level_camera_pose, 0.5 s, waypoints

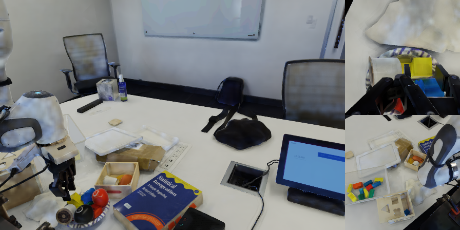R -355 546 562, 0 100 0, -3 0 100, 41. Camera 631, -1 44 90, 100 3 0
R411637391500600500497500600041

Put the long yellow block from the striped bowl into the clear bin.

R412643392500600500496500600041
